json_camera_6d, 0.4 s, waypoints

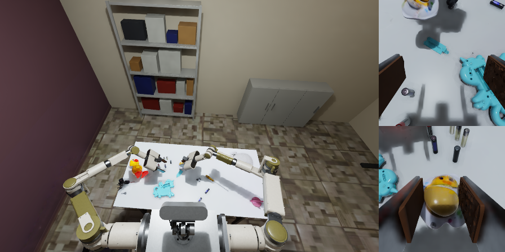R -59 305 1277, -62 35 70, 34 -69 64, 33. L -200 322 1246, 68 53 50, -5 72 -70, 79. Camera 1317, 2 -65 -76
{"right": {"position": [-0.059, 0.305, 1.277], "rotation": [-0.708, -0.637, -0.304, 0.341, -0.685, 0.644], "gripper": 0.033}, "left": {"position": [-0.200, 0.322, 1.246], "rotation": [0.730, -0.451, -0.513, -0.045, 0.718, -0.695], "gripper": 0.079}}

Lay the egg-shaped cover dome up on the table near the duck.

{"right": {"position": [-0.065, 0.318, 1.250], "rotation": [-0.595, -0.577, -0.559, 0.140, -0.760, 0.635], "gripper": 0.021}, "left": {"position": [-0.123, 0.316, 1.267], "rotation": [0.710, -0.380, -0.593, -0.140, 0.749, -0.647], "gripper": 0.083}}
